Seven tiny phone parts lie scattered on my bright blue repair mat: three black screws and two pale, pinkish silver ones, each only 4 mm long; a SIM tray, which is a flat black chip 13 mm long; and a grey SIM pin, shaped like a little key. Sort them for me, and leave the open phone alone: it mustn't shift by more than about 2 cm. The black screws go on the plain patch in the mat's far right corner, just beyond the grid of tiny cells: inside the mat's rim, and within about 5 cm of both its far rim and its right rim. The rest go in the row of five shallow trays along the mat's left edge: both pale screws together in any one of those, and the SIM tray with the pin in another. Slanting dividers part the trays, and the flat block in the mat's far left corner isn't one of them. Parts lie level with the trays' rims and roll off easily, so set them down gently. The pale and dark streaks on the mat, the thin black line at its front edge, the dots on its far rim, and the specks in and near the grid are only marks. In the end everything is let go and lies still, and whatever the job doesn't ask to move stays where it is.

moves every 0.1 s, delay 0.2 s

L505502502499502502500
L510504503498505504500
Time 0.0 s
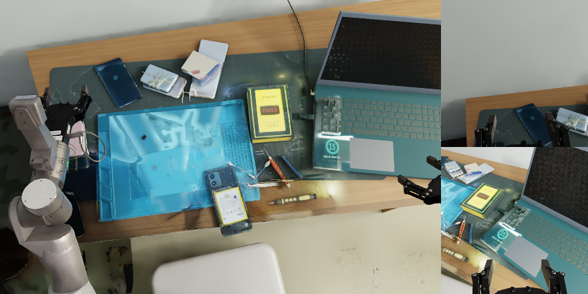C572 R594691302457559568585501553070e600680185 L411688348495525597600499505071e424713216

L522508506496511508500
L531511509494515512500
L540515510493520516500
L547517510492524518500
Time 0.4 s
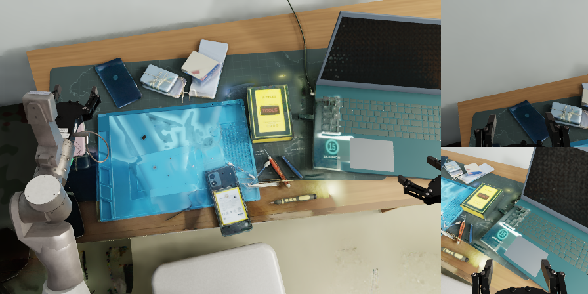C572 R594691302457559568585501553070e600680185 L417690350504529596600507494071e418711217

L550519507492526519500
L551520504492527520500
L550521497491528519500
L548520492491529518500
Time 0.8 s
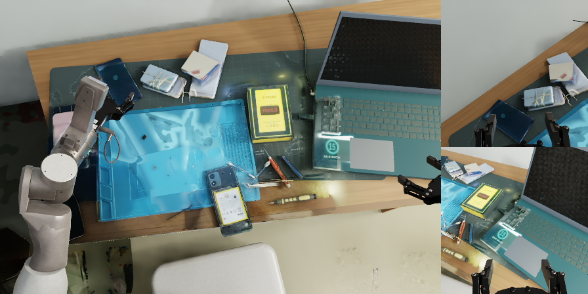C572 R594691302457559568585501553070e600680185 L438698353528544585587527458071e403702225

L544519487491529518500
L541520483491528518500
L536519478492528518500
L533519474492528518500
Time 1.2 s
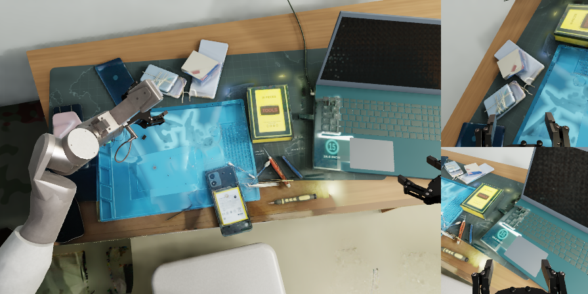C572 R594691302457559568585501553070e600680185 L458707349546565561553535423071e394688238

L527519471492528520500
L524519469492528521500
L518520469493528522500e513460532
L513522469494528523500e517459531
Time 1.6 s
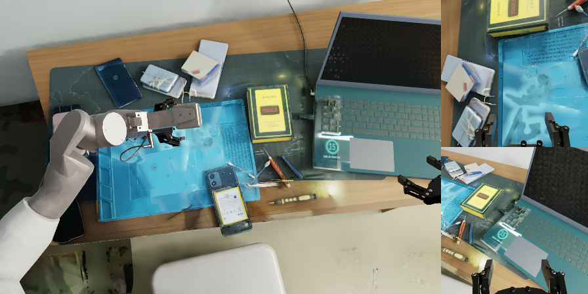C572 R594691302457559568585501553070e600680185 L471716337545584531507531405071e395675251

L504522472496527525500
L504521474496526524500
L503518478497522520500
L499515482498519518500
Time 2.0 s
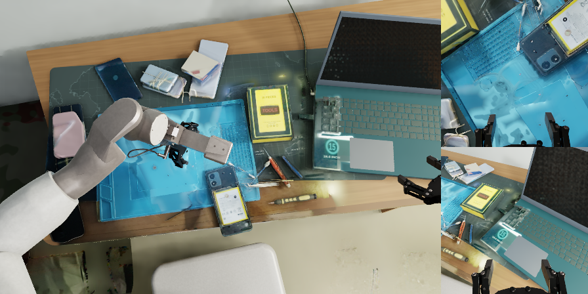C572 R594691302457559568585501553070e600680185 L477725324523597507461516409071e402661262

L497511488499513513500e518470512
L498507493499509508500
L497503498500504504500
Le503494501
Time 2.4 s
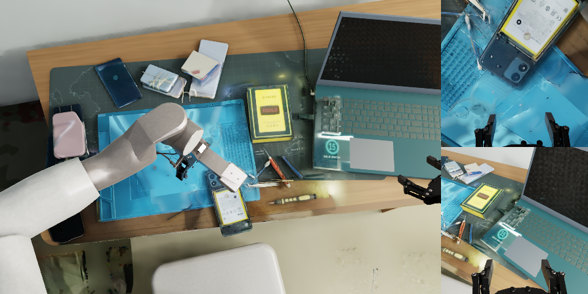C572 R594691302457559568585501553070e600680185 L478731317503600500439502421071e410650269

Le501495501
hold
hold
hold
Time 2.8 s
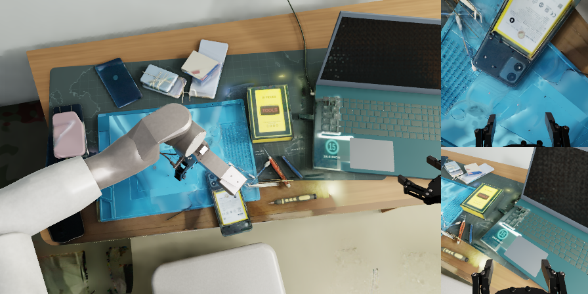C572 R594691302457559568585501553070e600680185 L477731317501600500438500422071e411648269

L500504501500500500460
L499509502500500500460
L498515502500500500460
L497518502500500500475e506491503
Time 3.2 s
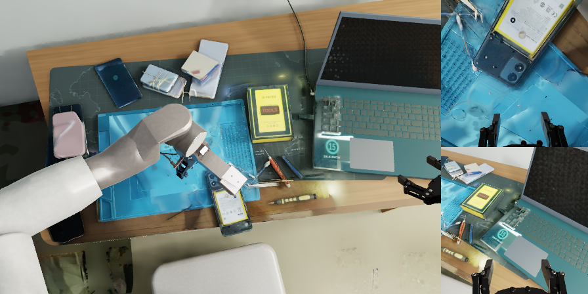C572 R594691302457559568585501553070e600680185 L477733317501600500438500422039e412647270

L497515501499499500487e507486503
L494509504
L497507503
L500508501
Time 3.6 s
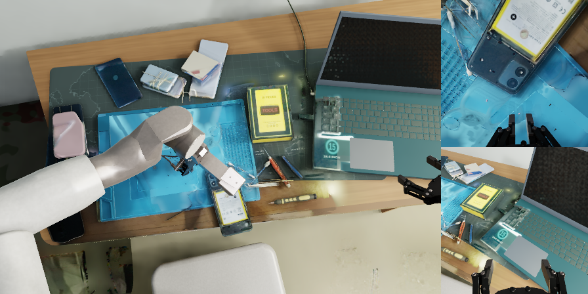C572 R594691302457559568585501553070e600680185 L476738318501600499438500421015e413646270

L500507500e507489502
L500506499e507486503
L496503503
L498503501
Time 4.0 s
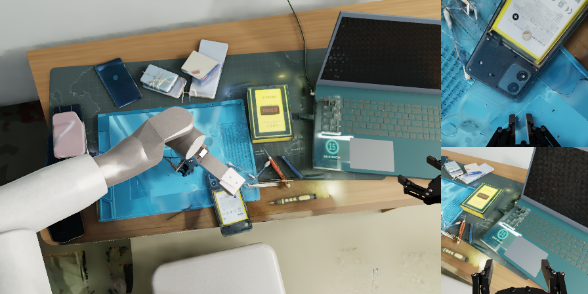C572 R594691302457559568585501553070e600680185 L477741318501600499438500421015e414645271

L499503500
L499503500e503496501
L499503500e503496501
L498503500
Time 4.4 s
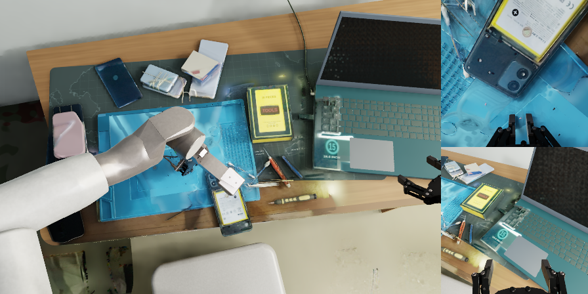C572 R594691302457559568585501553070e600680185 L477741318501600499439500421015e415643271

L499503500
L499503500
L499503500
L498503500
L498503500
L498503499
L498503499
L499503500
L499503500
L498504500500500501491
L498505499500500501491
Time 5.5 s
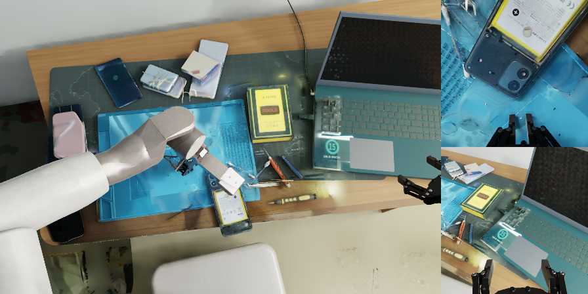C572 R594691302457559568585501553070e600680185 L477741318501600500438500421015e416642271

L499504499
L500502500
L500499499
L500496499
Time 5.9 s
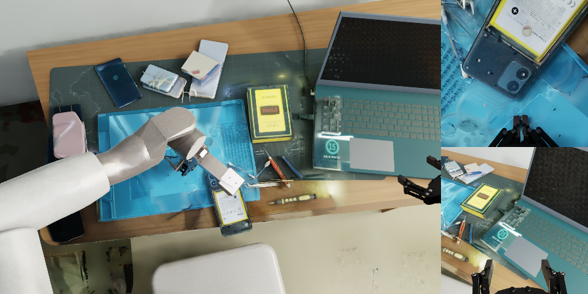C572 R594691302457559568585501553070e600680185 L476742318500600500438500421003e416642272

L499492500e502487500
L499489501e502484500
L499490502
L500493500
L500496500
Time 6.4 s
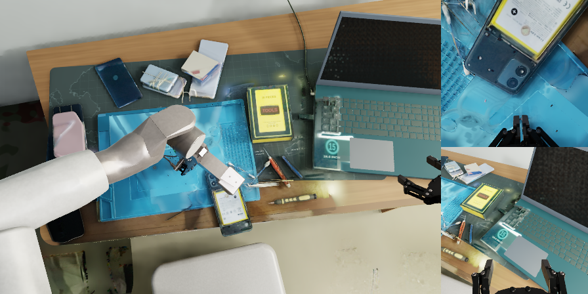C572 R594691302457559568585501553070e600680185 L476739318500600499439500421003e417638272

L500498500
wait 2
L489495499500500499496
L478491498
L460490498
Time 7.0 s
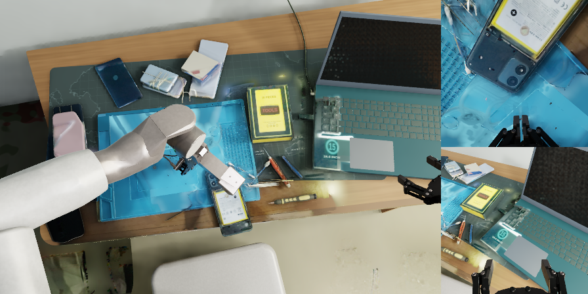C572 R594691302457559568585501553070e600680185 L475738317500600499438500422003e414637270

L447492495500500500509
L436495494e459483476
L433497493e460485472
L432500493
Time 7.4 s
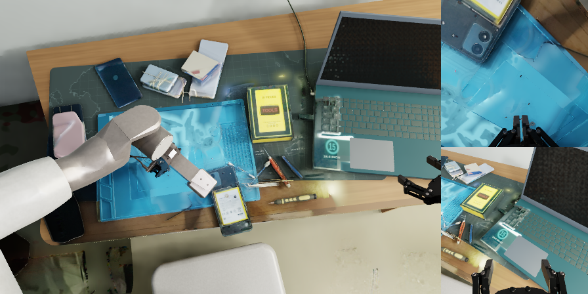C572 R594691302457559568585501553070e600680185 L459735315501600499438500422003e403633264

L436502493
L446505493
L454507495
L470509496
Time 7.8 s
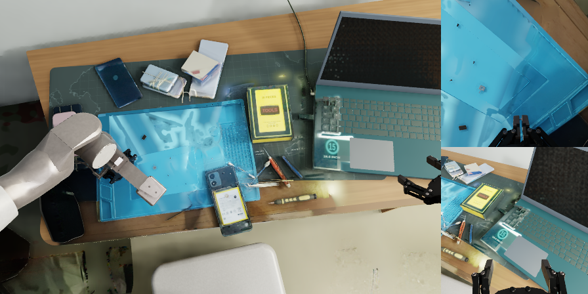C572 R594691302457559568585501553070e600680185 L430735311501600499438500421003e389630252

L481509498
L492509499
L497508500
L500506500
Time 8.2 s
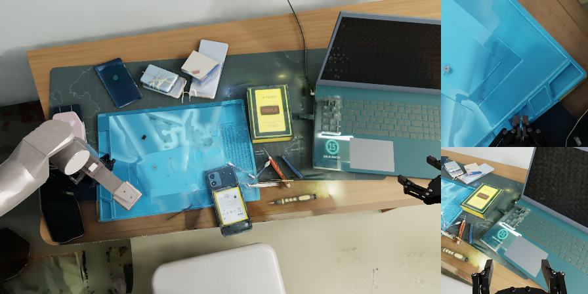C572 R594691302457559568585501553070e600680185 L422738310501600500438500421003e384631248

L500505500e498507499
L499503500e498506499
hold
hold
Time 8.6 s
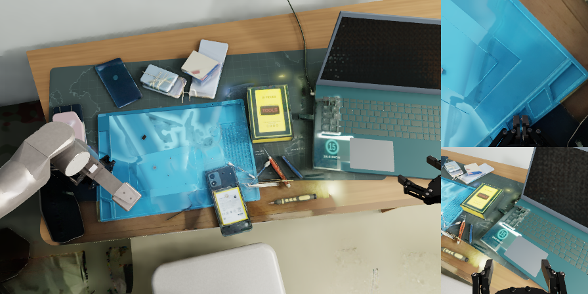C572 R594691302457559568585501553070e600680185 L421740310501600499438500421003e384633248

hold
L500493500500500500514
L500487500500500500511
L509486502501500500507
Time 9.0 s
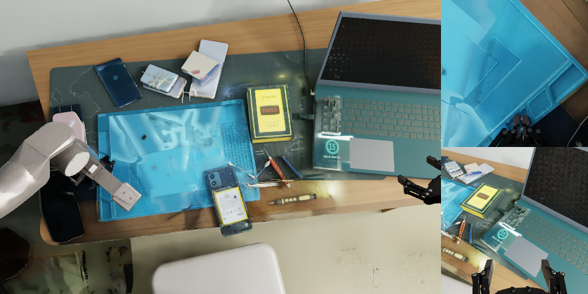C572 R594691302457559568585501553070e600680185 L421740310501600499438500421005e384633248

L517489504
L532491505
L543491507
L554493508
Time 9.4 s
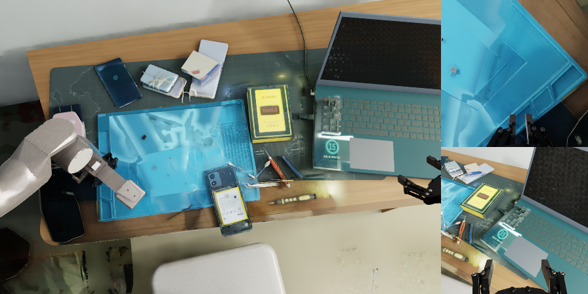C572 R594691302457559568585501553070e600680185 L427735311500600500439500421014e387631250

L559496509
L562498510
L564499510
L563501509e548502526
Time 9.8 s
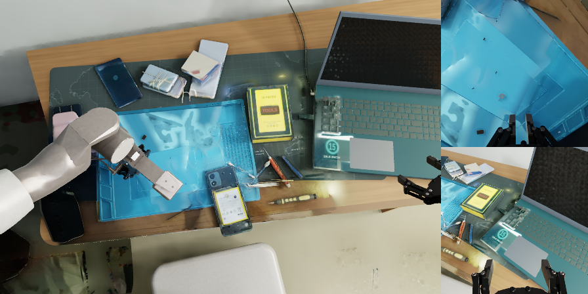C572 R594691302457559568585501553070e600680185 L450733316500600500439500421014e399631260

L561503509e550503523
L553505510
L549507508
L540508506
